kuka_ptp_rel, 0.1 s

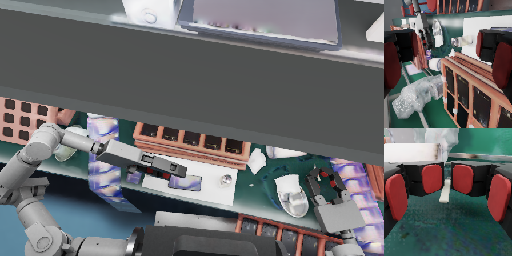R joints 62 -28 -108 -70 37 -54 22, 426 -548 59, 97 24 -7, 24 -97 0, 2. L joints 18 37 -43 -107 -127 75 131, 284 126 266, -9 -85 -53, 11 52 -85, 106. Camera 79 54 1171, 41 2 -91, 9 -100 2

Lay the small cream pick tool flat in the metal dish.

R: PTP_REL {A1 -4.01, A2 2.00, A3 -0.42, A4 -3.69, A5 3.50, A6 -0.03, A7 -4.34}
R: GRIP(0.0)
L: GRIP(105.6)
